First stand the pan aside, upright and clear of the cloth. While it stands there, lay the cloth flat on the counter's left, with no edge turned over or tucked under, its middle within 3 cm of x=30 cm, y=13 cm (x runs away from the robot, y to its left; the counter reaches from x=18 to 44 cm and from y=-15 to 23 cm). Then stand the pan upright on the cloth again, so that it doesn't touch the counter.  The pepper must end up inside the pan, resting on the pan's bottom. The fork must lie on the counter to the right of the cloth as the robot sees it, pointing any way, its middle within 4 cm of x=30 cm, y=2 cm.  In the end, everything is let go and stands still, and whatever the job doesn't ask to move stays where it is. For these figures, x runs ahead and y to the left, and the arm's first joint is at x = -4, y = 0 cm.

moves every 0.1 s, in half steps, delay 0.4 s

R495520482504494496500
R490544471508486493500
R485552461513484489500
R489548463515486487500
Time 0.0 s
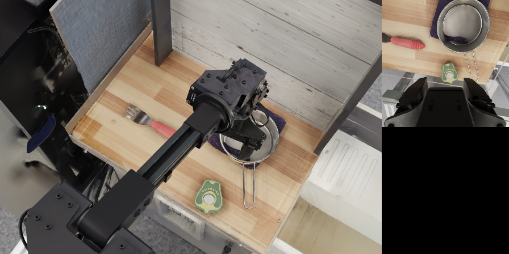C568 R512662309488598487408494540056

R490540467511486489500
R495522482506490494500
R497520488502492496500
R499524490504490496500
R497526488502492498500
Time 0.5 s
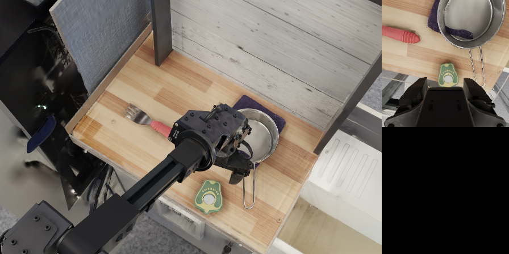C568 R509673301495600496405497532056

R497522492502492498500
R498518494502492498500
R498518494500494500500
R498516496500494500500
R500516494500494498500
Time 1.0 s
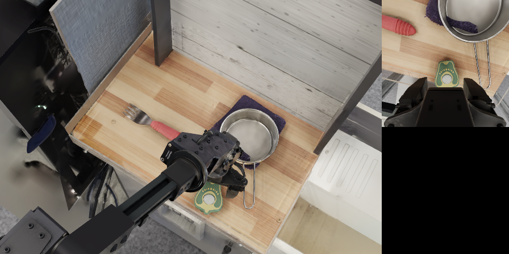C568 R508678298498600499404499528056

R498518494500494498500
R500512498500494500500
R500508500500494500500
R500506500
R500506500
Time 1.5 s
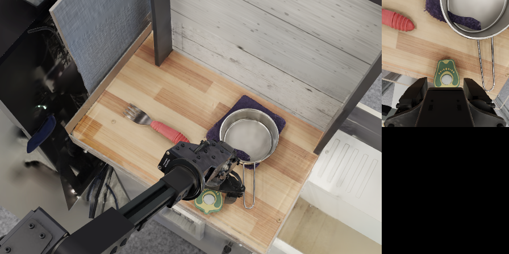C568 R507681296500600501403500526056

R500506502
R500506502
R500504502
hold
hold
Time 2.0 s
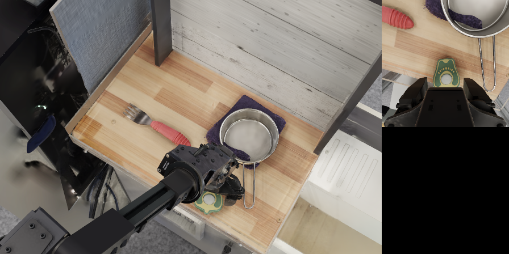C568 R507682296500600501403500525056

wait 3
R500510500
R500520502
R498522500
R496520496
R496518498
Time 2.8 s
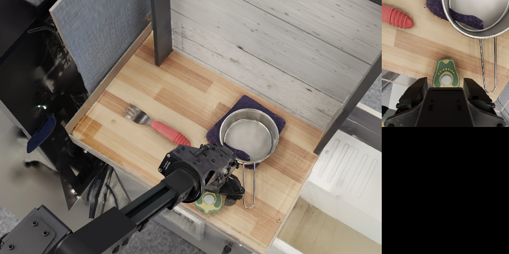C568 R508682296500600501403500524056

R498516498
R498516496
R498514496
R498510498
R498504498
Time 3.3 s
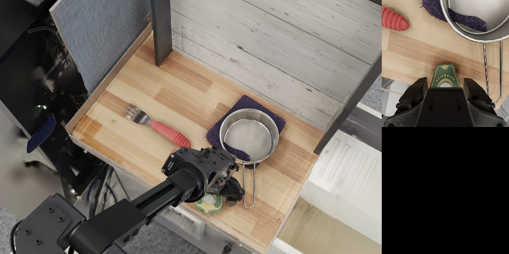C568 R508687296501600501403500523056

hold
hold
hold
R498500498500500500474
R498500498500500500474
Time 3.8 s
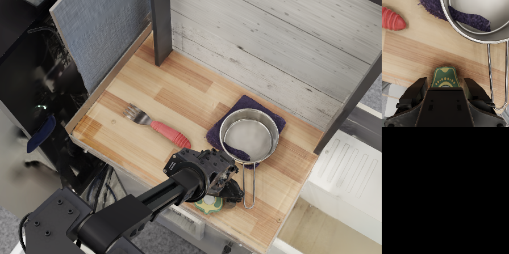C568 R508689296500600501403500523056

R498500498498500500486
R500500500500500500486
R500500498500500500486
hold
R500468504
R503434510
R505448512
R507476510
R502492504
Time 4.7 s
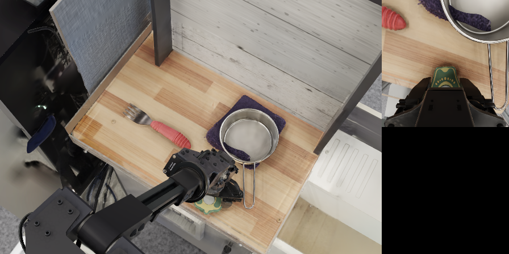C568 R508689296499600500403499523045

R500494504
R502494504
R502494504
R500496502
R500496504
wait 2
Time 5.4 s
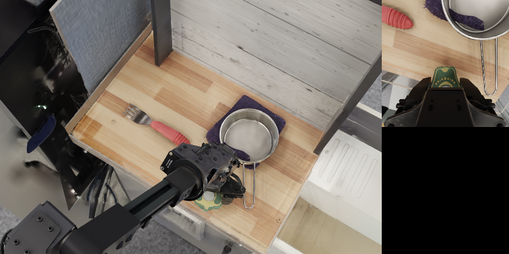C568 R508683296499600500403499523045

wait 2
R507476512
R515452521
R529460544
R538482556
R529498544
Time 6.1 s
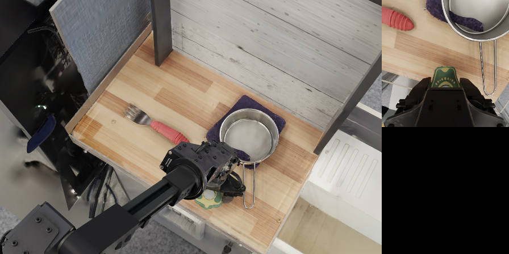C568 R508681297499600499403499523045

R527510542
R534510552
R536512558
R534526552
R529534544
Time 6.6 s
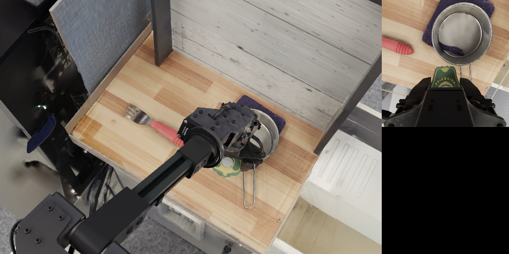C568 R516673309501600502403500523045

R520532531
R509536511
R502540500
R500540498
R500534500
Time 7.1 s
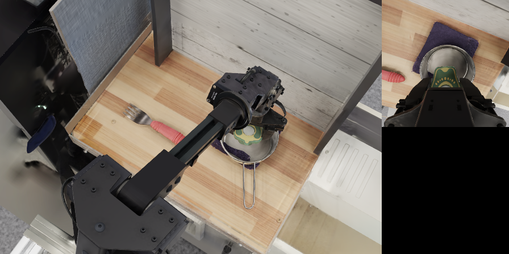C568 R524675321501600502403500523045

R500532496
R500530496
R500528496
R500526496
R500526494
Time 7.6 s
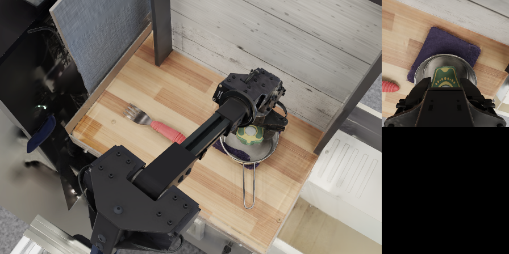C568 R525681322500600502403500523045

R500522496
R500518496
R502514496
R500512496
R500512496
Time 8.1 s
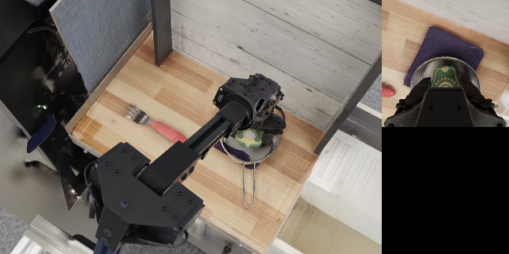C568 R525684322500600501403500523045

R500512496
R500512496
R500508498
R500504498
hold
hold
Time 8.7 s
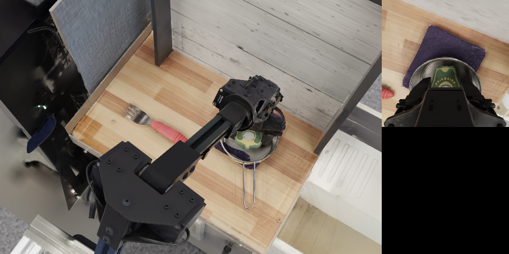C568 R525686322500600501403500523045

R500502498500500500514
R500500500500500500509
R500500500500500500506
hold
hold
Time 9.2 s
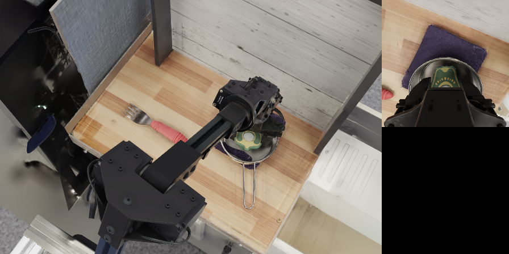C568 R525686322500600501403500523047

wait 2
R500466502
R500434504
R501436486500496500500
R504442474504492498500
R499468456502488500500
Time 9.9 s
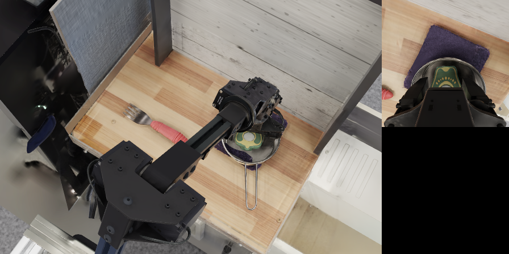C568 R525686321500600500403499523053

R498486448500490500500
R501490454502492500500
R504488466504494498500
R504490474
R503496480502496500500
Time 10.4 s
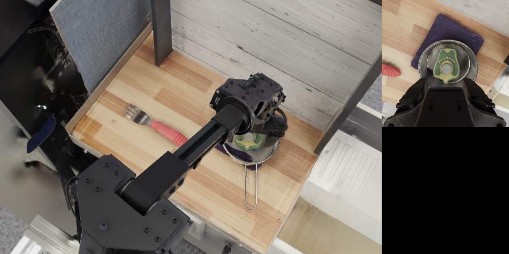C568 R524677316499600499401499516053

R501500484
R501502486502496500500
R501500486
R501500486502496498500
R501500488
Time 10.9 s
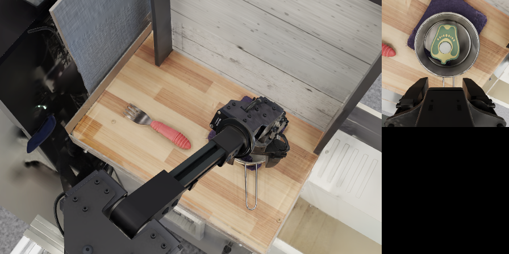C568 R524677308499600498401499511053

R501498492
R504496496
R502494498
R502494500
R502494500
